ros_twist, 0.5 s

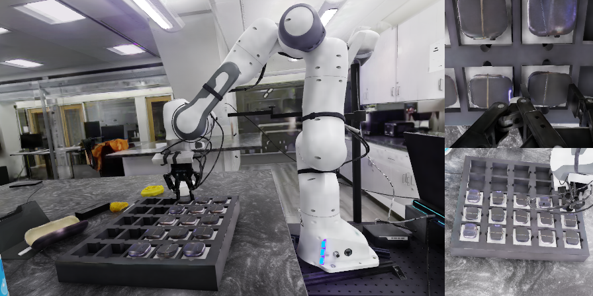R 441 -97 69, 0 0 -100, 100 -9 0, 45. Camera 197 733 349, 11 -99 -13, -99 -10 -8

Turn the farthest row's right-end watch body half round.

twist: {linear: {x: 0.000, y: 0.000, z: 0.002}, angular: {x: 0.00, y: 0.00, z: 0.01}}
gripper: {position: 0.059}
